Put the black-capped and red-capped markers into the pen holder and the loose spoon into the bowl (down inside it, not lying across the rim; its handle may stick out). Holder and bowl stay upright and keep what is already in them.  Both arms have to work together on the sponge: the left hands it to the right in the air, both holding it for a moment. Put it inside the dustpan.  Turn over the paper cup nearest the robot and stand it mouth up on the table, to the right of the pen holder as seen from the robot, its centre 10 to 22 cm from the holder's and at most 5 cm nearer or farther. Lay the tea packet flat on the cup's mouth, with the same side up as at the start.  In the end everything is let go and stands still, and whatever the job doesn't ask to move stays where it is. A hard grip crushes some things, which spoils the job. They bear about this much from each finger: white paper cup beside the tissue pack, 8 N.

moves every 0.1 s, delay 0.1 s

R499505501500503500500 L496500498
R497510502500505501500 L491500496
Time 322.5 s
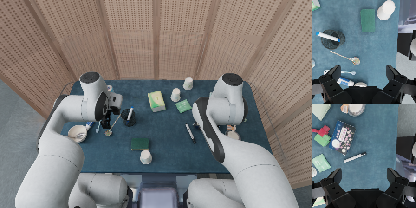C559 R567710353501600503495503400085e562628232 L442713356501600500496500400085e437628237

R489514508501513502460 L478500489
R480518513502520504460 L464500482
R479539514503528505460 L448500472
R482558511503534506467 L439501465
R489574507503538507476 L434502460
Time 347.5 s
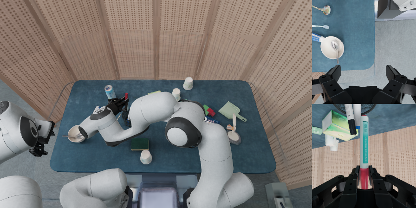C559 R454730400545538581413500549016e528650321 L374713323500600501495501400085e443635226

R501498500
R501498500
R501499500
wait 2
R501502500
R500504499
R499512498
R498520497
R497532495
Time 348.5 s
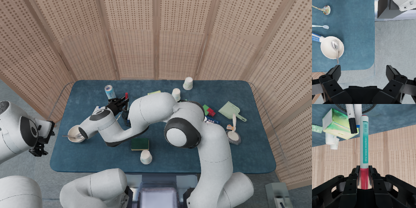C559 R455730400546537581413501549016e527651322 L374713323500600501495501400085e443635226

R496542493
R496549492
R496551492
R496548493
R496543494
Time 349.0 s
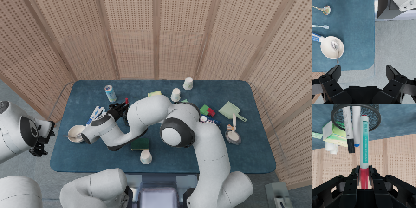C559 R454744398545536581412502548016e523656323 L374713323500600501495501400085e443635226

R496535496500502502490
R496528497500502502490
R496521498500502503490e491512502
R497516499500502503490e493509501
R497512499500502503490
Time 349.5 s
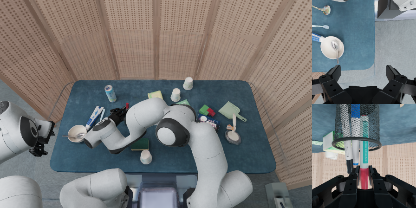C559 R453752397545536582412502548016e521660325 L374713323500600501495501400085e443635226

R497510499499502503490
R497510498498502503520
R498510498498502503520
R499511498498502503520
R499511498498502503512
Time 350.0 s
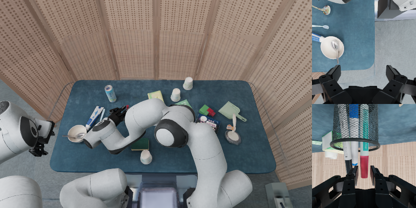C559 R453752397546535582412501548033e520661325 L374713323500600501495501400085e443635226

R499509498498501502500
R499506498
R499503498
hold
hold
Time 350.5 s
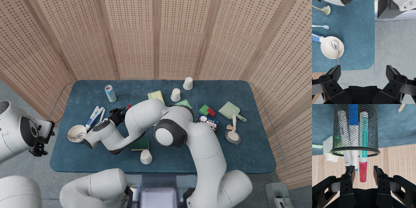C559 R453755397546537581413500549036e519662325 L374713323500600501495501400085e443635226

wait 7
R501498500
R501498500
R501498500
R501498500
R502498500
R502499500
hold
hold
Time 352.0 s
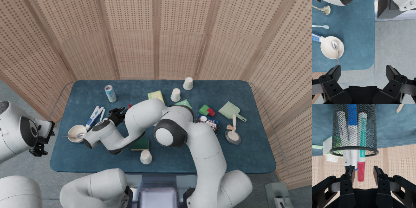C559 R453755397546538581413500549036e519662325 L374713323500600501495501400085e443635226

hold
hold
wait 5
R498498498
R497495496
R493489489
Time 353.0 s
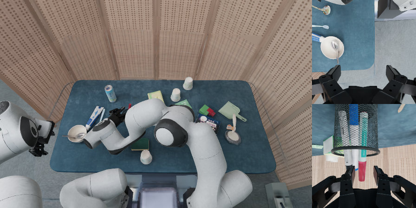C559 R452754396546538581413500549036e520661325 L374713323500600501495501400085e443635226

R490483482
R497473477502505503500
R505465473504511506500
R527463479508520513500
R545464487511527519500
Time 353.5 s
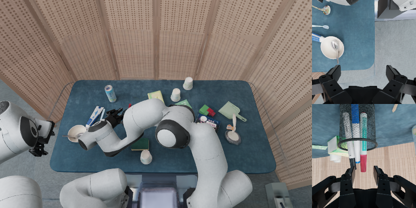C559 R453745388550541576419492558036e522656322 L374713323500600501495501400085e443635226

R559469496513532522500 L503504503500497500500
R568473502513534524500 L506507507500494500500
R570476505513535524500e533467491 L515517518500486500460
R570478505513535524500e535466487 L524525527500479500460
R566479504514534525500 L534535538499471500460
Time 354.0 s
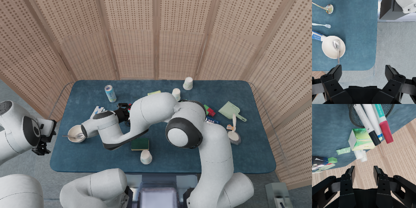C559 R474737388565549558453466581036e531646320 L377715327500600502505502400072e443633228

R563480505514533526500 L540542544498465500462
R563481506514533526500 L542546548498462500472
R563481506514533526500 L543547550498460499482
R563482506514533526500 L543547552498460499491
R562481505514532525500 L544546553498460499500
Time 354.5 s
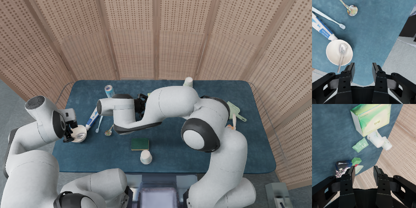C559 R498731391568564537504447584036e544635312 L392731344499600502548502412034e442626242

R556482504513529523500 L544546554498460499500
R549483503513527520500 L544547555498460499500
R535486500511520515500 L544548555498462499500
R523489498509514511500 L544549556498465499500
R510493497506508506500 L543549558498476499500
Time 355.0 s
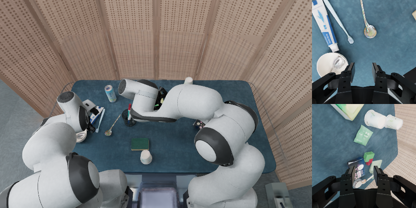C559 R517726393561575524543443570036e553627301 L409748361499600501583501445034e439620266

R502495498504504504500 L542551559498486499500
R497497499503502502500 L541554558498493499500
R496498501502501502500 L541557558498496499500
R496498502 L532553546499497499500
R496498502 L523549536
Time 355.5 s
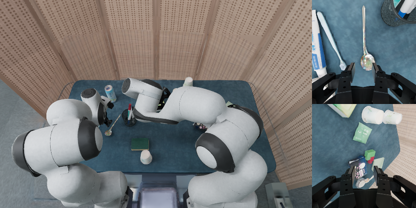C559 R518725392560576524546442567036e553625297 L424768378500600500589500454034e436622295

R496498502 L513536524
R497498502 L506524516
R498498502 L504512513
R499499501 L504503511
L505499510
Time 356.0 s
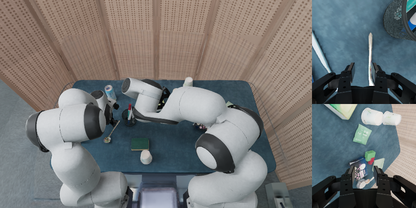C559 R518725392560576524547442566036e553625297 L425776381500600499589499455034e435626307

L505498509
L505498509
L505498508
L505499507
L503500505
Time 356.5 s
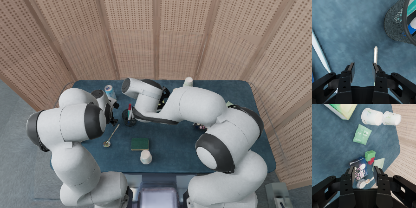C559 R518725392560576524547442566036e553625297 L426776383500600500590500455034e435627308

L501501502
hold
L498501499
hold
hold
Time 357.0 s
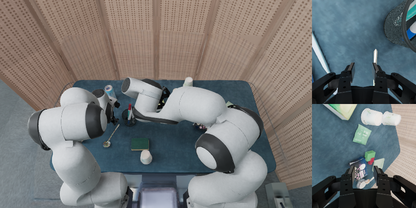C559 R518725392560576525547442566036e553625297 L426776383500600500590500456034e435627308

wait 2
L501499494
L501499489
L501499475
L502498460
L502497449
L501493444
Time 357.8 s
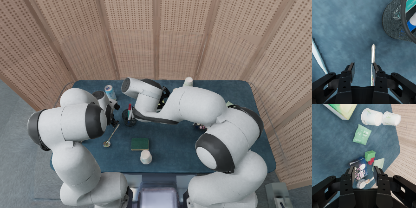C559 R518725392560576525547442566036e553625297 L427778375500600498590499457034e435626306

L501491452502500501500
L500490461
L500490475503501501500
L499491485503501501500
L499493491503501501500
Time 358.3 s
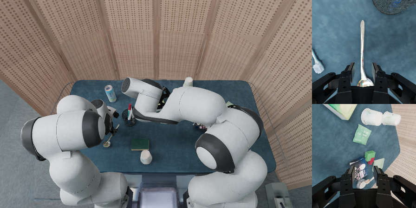C559 R518725392560576525547442566036e553625297 L427777365500600497591498458034e436623300

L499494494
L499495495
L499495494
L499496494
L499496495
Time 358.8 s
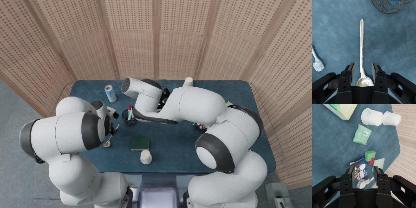C559 R518725392560577524547442566036e553625297 L427776364500600499590500457034e436623297

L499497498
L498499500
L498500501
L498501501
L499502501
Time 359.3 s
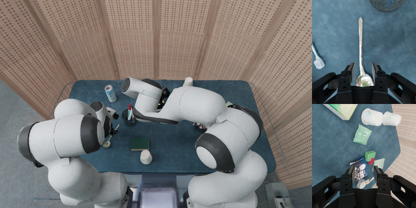C559 R518725392560577524547442567036e553625297 L427775363500600500590500456034e436622295

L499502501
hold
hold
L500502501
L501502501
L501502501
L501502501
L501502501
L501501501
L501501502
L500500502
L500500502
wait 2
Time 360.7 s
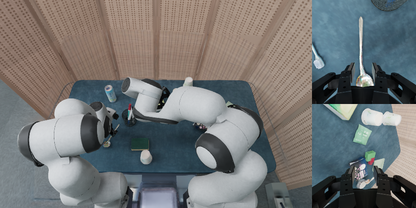C559 R518725392560577524547442567036e553625297 L427776363500600500590500457034e436622296

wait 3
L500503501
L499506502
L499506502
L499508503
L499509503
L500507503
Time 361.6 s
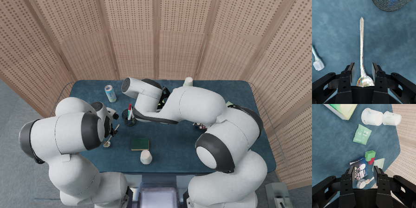C559 R518725392560576524547442567036e553625297 L426778364500600500590500457034e436623299

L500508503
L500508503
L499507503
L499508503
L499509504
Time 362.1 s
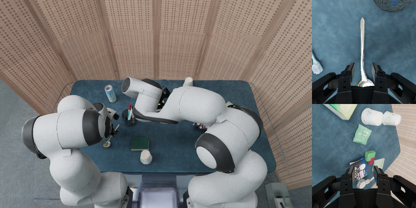C559 R518725392560577524547442567036e553625297 L426780365500600500590500457034e435624303

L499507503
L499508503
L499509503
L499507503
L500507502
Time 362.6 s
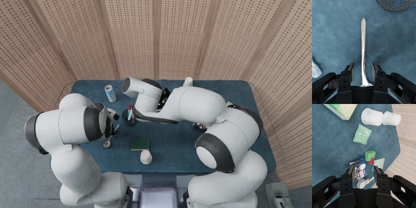C559 R518725392560576524547442567036e553625297 L426783366499600500590500457034e435626306

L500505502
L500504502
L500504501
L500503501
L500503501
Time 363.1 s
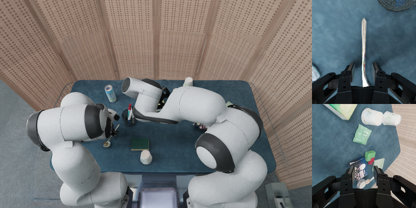C559 R518725392560576524547442567036e553625297 L426785366499600500590500457034e434627308

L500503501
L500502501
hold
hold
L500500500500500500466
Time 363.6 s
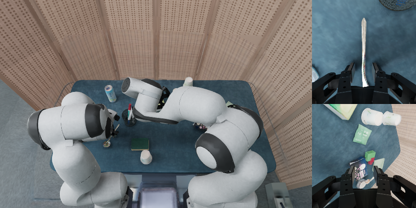C559 R518725392560576524547442567036e553625297 L426785366499600500590500457032e434627309

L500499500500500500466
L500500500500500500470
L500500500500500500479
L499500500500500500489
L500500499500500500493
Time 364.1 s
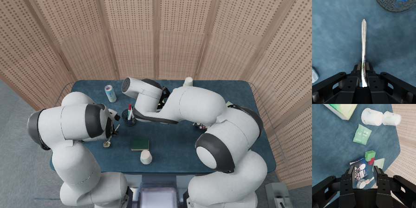C559 R518725392560576524547442567036e553625297 L427785366500600500590500456007e435627308

L500500499500500500493
L500496499500500500493
L500492499
L499480499500502499493
L498467499501504498493
L492455497503515490493
L487448493504526484493
L481446489506535478493e502482440
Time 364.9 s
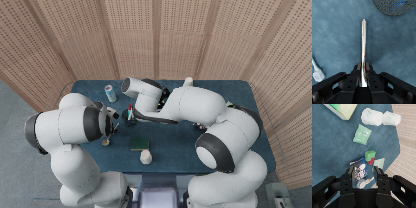C559 R518725392560576524547442567036e553625297 L425779368504600501587497450007e434625303

L477445488508541474493e498485445
L475446488510545470493e494489455
L473446490511548468493e489493468
L470448491513549467493
L469451492513548467493
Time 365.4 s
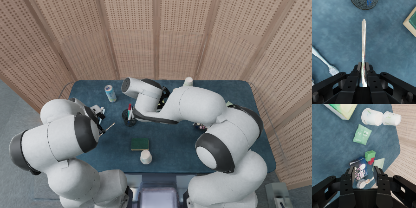C559 R518725392560576524547442567036e553625297 L415765363532595498553480418007e431622293

L468457494513545468493
L468465495511543470493
L468475496510542472493
L465482496508543473493
L462488496507543473493
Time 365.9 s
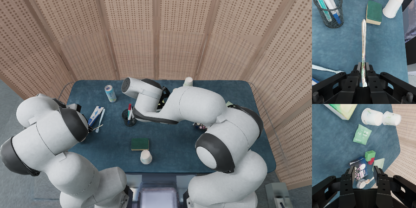C559 R518725392560576524547442567036e553625297 L401752360559580486498484401007e423625298

L459490496507543473493
L463498498506536476493
L467504500505530479493
L479507502503520485493
L489506503502513489493
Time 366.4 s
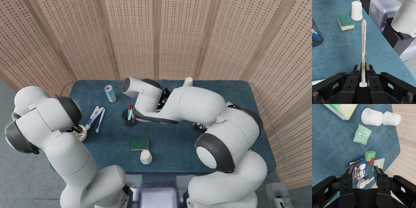C559 R518725392560576524547442567036e553625297 L387753358567566465457496410007e412635314

L497499503501508493493
L501492501501506495493
L502488500501505496493
L503486499501504496493
L503486499500503496493
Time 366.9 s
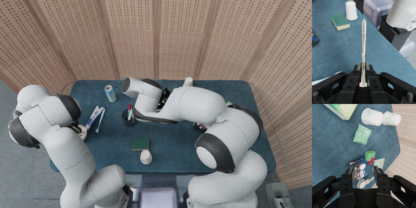C559 R518725392560576524547442567036e553625297 L386756359567564463453498412007e409640319

L504487498500503496493
L503490499500503497493e497498495
L502493499e497498495
L501496499
L501497499
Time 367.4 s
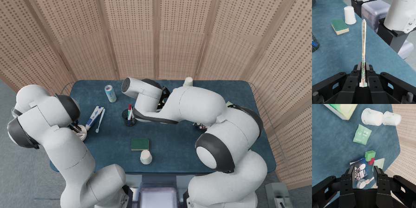C559 R518725392560576524547442567036e553625297 L386753359568561460450499413007e408640319

hold
hold
hold
hold
hold
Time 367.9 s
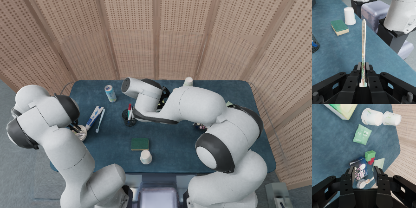C559 R518725392560576524547442567036e553625297 L386753359568561460450499413007e408640318

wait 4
L501501499
L501504499
L500506500
L498515501
L496523503
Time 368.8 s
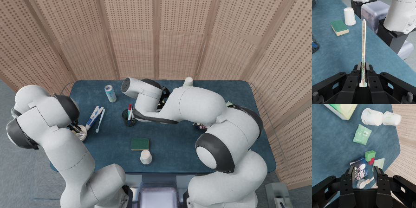C559 R518725392560576524547442567036e553625297 L387753358569561460450499413007e407640319

L494532505
L492539507
L492538507
L491534508
L491526509
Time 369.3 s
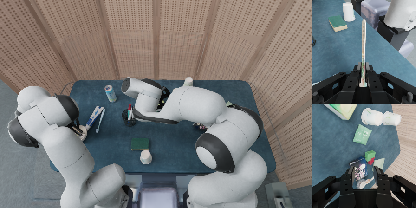C559 R518725392560576524547442567036e553625297 L386762357568561459451498413007e406643321

L491520511
L491515511503500500493
L492512511503500500493
L493511510503499500519
L493511510503499500519
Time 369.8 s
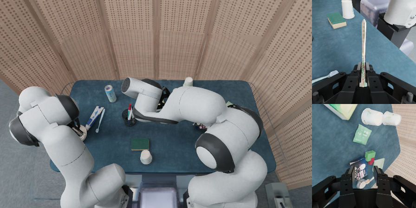C559 R518725392560576524547442567036e553625297 L386764358568561459450498413012e404645323

L494511510503499500518
L494511510503500500509
L496510509
L497507506
L499504504
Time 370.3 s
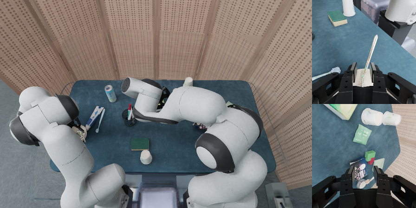C559 R518725392560576524547442567036e553625297 L384766360568561461450500413026e404646323

L499501501
hold
L500498499
L501498499
L501498499
L501498499
L501498499
L501498499
L501498499
L501498499
L501498499
L501498499
L501498499
L501498499
L501498498
L501499498
L501499498
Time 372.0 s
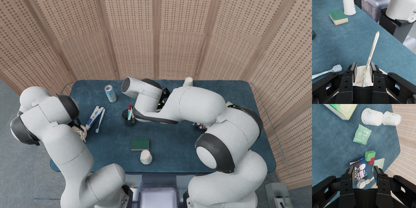C559 R518725392560576524547442567036e553625297 L384767360568562461451500413026e403647324

L502500498
L502500498
L501500499
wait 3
R501500500500503501500 L498497501
R501499501500506502500 L496494502
R504499501500515506540 L490485506
R505500501499523509540 L484476509
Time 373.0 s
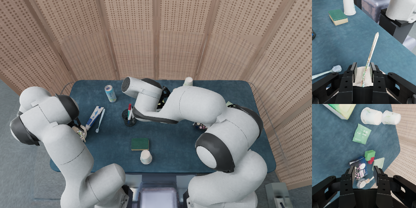C559 R518724393560577522550442564039e554625298 L384766360569562461451500413026e404646323

R508500501498532513540 L491466511
R509500502498538516537 L501460511
R509501503498542517529 L528467504499500501540
R508501503498543518520 L552475498498500501540
R507500503498544518512 L572487492498498502540
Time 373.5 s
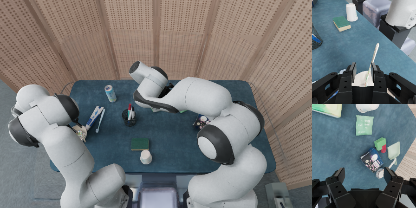C559 R523723393550586497581454535082e557627303 L386754363569562461450501413038e408641319

R506499503498544518500 L582497488499496504540
R505498503498544517500 L584505486502491511538
R505497503498544517500 L582509484504486517528
R505497502498544517500 L581510482505483522519
R505496503498544517500 L580509480506481524510
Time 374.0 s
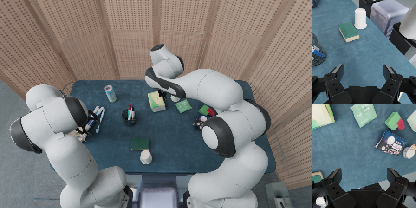C559 R527723393519594472595476481085e563628307 L419756359564571469460496408084e423628305

R506496504499544516500 L579510480507480525500
R506495506500544516500 L577511480507480525500
R507495507501544516500 L575514481507479526500
R508494506502545515500 L573516482507479526500
R509495503503542513500 L570519484507480526500
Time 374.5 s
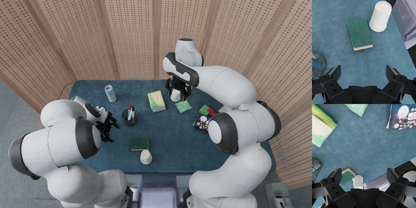C559 R529721396481592467576492435085e567628305 L450763353545588488484495401085e438620285

R510496501503538510500 L568521486507480525500
R509498498503530507500 L550524491506484520500
R507499497503523504500 L535527496505488514500
R505499497504515501500 L516522502503493508500
R503500497504510499500 L506520506501495504500
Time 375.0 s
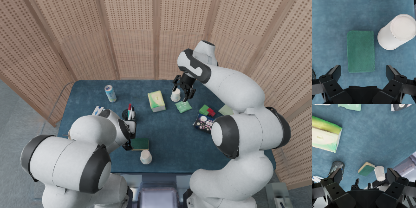C559 R531721397464589473556497417085e569626301 L466770347528596500500500400085e445619278

R503500498504507499500 L502514508500497502500
R503500498504506499500 L503510509
R503500499504505499500 L506506510
R504499498504504499500 L507504511
R503499498503503499500 L507503511
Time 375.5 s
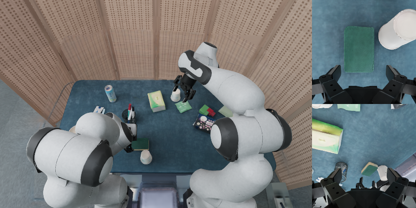C559 R532721397463590477551499414085e567625298 L465773347526597500503499400085e446620283

R501499498 L507503511
L507503510
L505503507
R498501502 L503502504
R498501502
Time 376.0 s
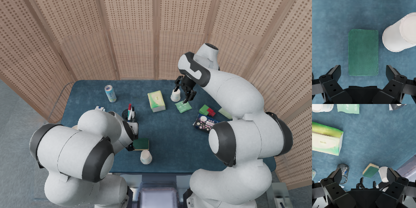C559 R532720395464591480550500413085e566623295 L467774350526597500502500400085e446620285

R499501503
R499501503 L498499499
R499501503 L498498499
R499501503 L498498499
R499501503 L498498499
R499501503 L498498499
R499500503 L498498499
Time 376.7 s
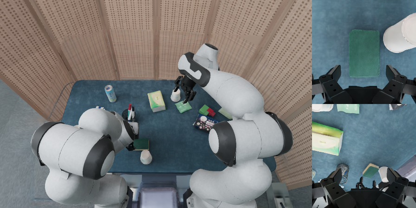C559 R532721395464591479550500413085e566624296 L467774350526597500502499400085e446620287

R499499503 L498498499
R499498502 L498498499
R500498501 L498498499
L498499499
L498499498
